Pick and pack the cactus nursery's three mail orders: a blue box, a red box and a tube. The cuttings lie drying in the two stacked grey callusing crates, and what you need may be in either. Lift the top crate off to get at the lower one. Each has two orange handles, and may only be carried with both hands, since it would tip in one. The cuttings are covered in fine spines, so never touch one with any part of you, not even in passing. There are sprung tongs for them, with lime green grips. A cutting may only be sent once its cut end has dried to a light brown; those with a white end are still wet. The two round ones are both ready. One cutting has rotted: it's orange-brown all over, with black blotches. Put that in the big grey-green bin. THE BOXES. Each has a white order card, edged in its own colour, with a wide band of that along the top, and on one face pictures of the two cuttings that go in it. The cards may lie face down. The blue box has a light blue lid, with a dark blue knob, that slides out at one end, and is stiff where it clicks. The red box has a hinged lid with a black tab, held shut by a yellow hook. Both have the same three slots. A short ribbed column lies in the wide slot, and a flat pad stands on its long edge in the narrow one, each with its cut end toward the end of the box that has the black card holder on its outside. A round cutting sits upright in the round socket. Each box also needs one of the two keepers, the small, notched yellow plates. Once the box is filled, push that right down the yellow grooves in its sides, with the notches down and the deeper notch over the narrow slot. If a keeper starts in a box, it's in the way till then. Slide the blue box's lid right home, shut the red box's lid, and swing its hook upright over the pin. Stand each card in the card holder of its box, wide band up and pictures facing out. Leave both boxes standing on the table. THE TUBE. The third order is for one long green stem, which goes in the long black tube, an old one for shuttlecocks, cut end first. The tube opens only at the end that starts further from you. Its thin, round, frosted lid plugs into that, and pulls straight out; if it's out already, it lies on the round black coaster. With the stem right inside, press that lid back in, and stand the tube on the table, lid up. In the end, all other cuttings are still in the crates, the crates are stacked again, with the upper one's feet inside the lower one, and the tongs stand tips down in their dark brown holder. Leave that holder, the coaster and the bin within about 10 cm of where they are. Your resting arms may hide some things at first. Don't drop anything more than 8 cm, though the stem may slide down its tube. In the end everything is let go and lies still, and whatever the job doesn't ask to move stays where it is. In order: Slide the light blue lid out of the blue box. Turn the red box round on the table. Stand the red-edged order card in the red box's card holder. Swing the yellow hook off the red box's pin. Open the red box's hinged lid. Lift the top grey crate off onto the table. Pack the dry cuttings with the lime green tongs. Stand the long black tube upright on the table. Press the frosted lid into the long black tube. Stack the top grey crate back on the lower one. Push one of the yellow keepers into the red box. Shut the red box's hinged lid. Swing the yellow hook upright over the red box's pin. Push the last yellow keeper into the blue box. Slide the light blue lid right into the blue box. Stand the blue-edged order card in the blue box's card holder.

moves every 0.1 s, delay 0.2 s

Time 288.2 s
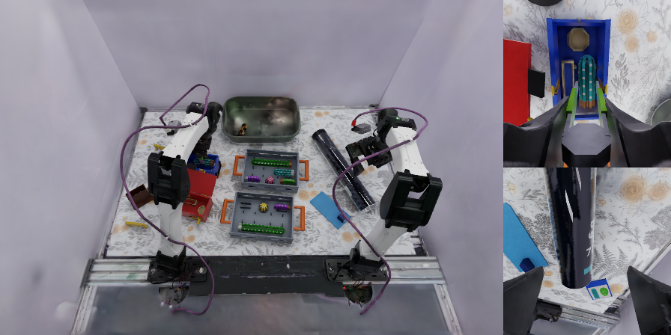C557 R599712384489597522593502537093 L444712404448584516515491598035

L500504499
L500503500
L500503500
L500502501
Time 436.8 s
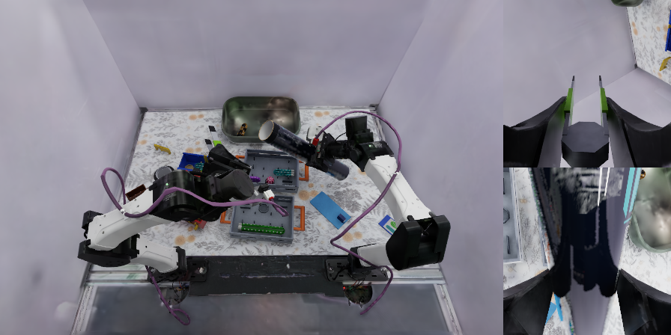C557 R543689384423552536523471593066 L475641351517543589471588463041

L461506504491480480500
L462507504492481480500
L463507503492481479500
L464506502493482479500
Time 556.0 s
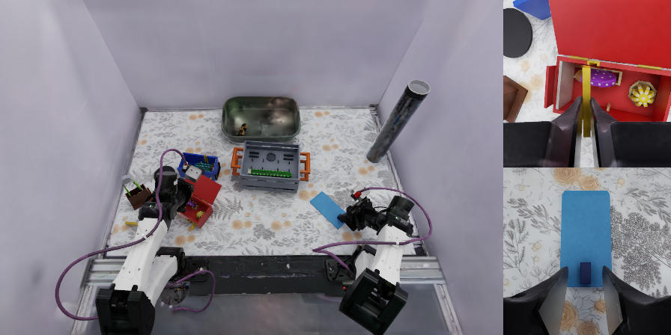C557 R578729348445553565577501564039 L434720360508573568588527461008

L500502497
L499501497
L499501498
hold
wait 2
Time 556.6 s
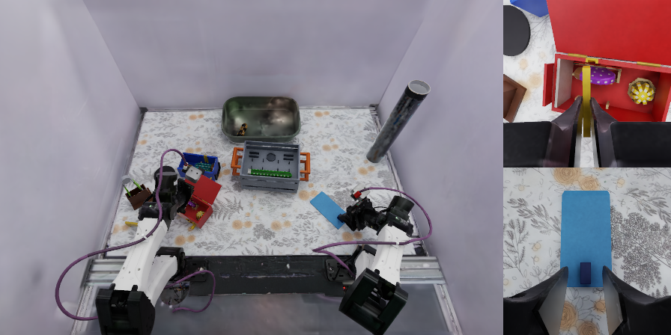C557 R578729348445553565577501564039 L434721359508574567588526460008

hold
L499496500
L499493500
L499491500497500501492
L499492499494500501492
L498495498489500501492
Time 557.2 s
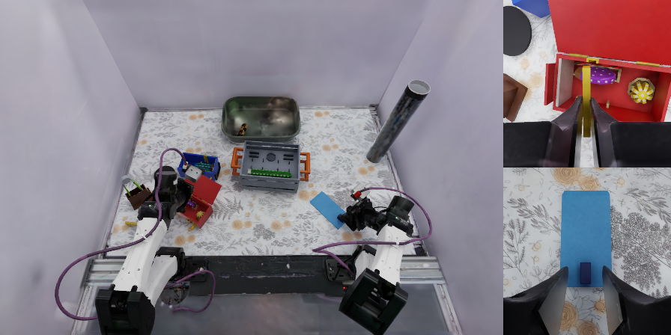C557 R578729348445553565577501564039 L434718359508573567588527460008

L497501496485501501492
L497504494483501501492
L497504492482501501492
L497504491482501501492
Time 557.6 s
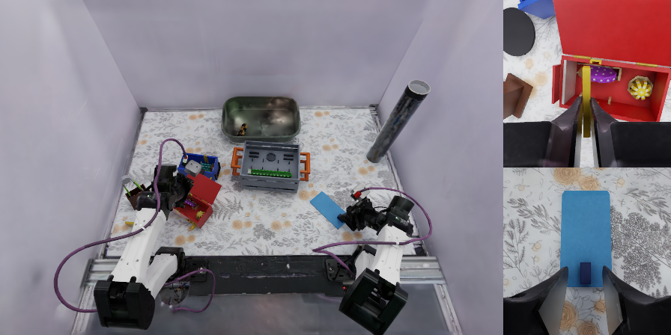C557 R578729348445553565577501564039 L434716361508580559587524457008

L497502491483502500492
L497503490482502500492
L497504489482502500492
L498504488481502500492
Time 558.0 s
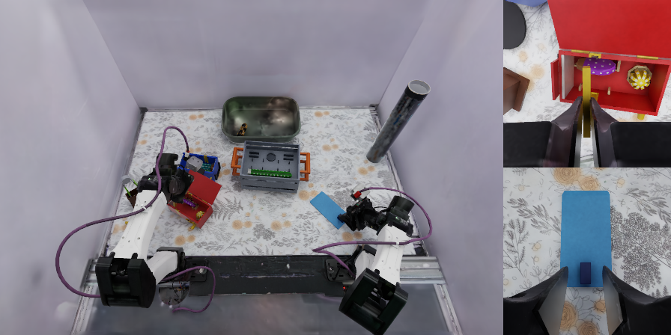C557 R578729348445553565577501564039 L433715361507588546586518453008

L498503488481501500492
L497503488481501500492
L497503487481501500492
L497503486480501500492
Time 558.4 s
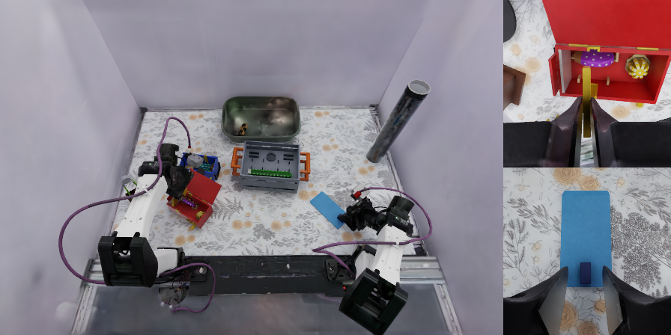C557 R578729348445553565577501564039 L432715361507594532585511449008

L497502485480501500492
L498502485484501500492
L498503485489500499492
L498503485492500499492
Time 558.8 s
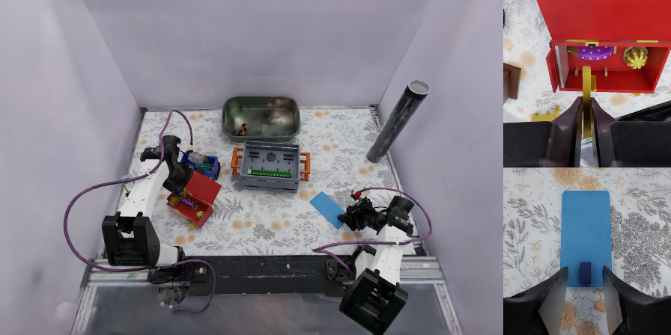C557 R578729348445553565577501564039 L432715362506598518585505447008

L498502487494500499492
L499502489495500499492
L500502491496500499492
L500502492496499499492
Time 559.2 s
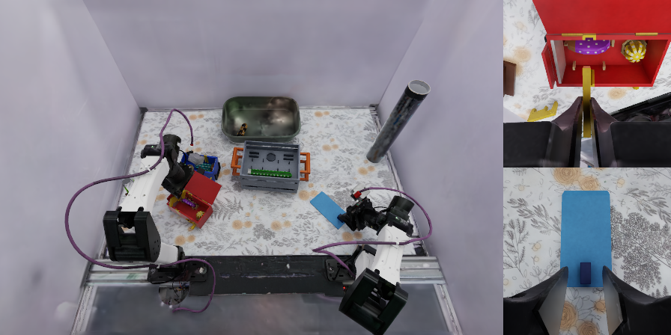C557 R578729348445553565577501564039 L431715360506599515584503446008

L500502495
L500502496
L500502498
hold
